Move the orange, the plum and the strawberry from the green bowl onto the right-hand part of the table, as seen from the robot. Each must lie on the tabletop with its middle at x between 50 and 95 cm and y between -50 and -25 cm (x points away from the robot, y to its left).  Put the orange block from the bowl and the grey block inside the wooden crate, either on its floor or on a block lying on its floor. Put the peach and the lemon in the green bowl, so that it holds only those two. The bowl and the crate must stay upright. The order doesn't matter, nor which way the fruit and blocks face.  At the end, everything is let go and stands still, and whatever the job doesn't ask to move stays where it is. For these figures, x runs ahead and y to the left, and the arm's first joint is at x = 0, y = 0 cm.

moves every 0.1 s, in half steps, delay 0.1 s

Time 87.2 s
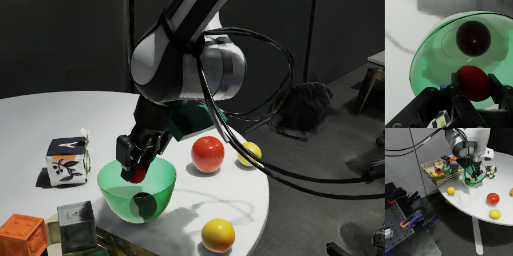C526 R470623443467594502441481422042e560486391

R507480498
R503486499
R502494501
hold
R499504504
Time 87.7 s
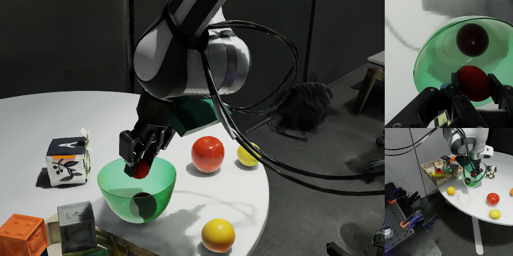C526 R471620442468595504440483422042e561484389

R497506503
R495504502
R495504502
R495504502
R495504502
R496506501
R496506501
R496506501
R496504501
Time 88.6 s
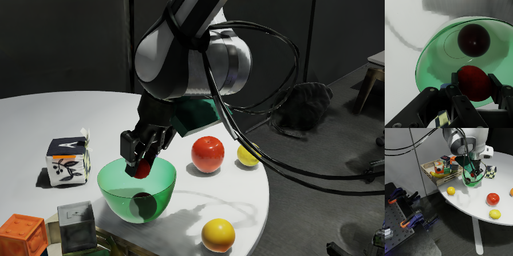C526 R472621443468595505440483422042e561484389

R495502502
R495500502
R495500502
R495500502
R507478498
R521456495499502497490
R525442519499504496490
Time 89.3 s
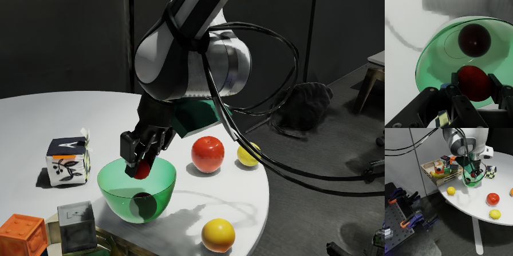C526 R472621443467594505440483422042e561484389

R529432544501504492490
R534430565500504489490
R530444553500502489490
R530466558499502491490
R535486561499502491490
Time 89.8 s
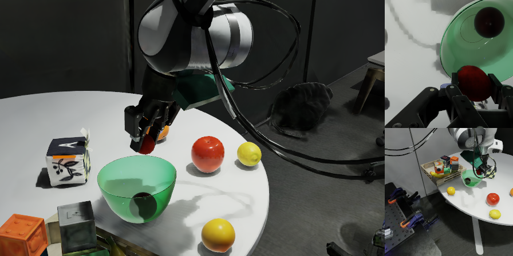C526 R474612453470595508438487423042e564481388

R542498572497502490490
R534502559497502490490
R532512565496502492490
R528520570498500493490
R531526581498500493490
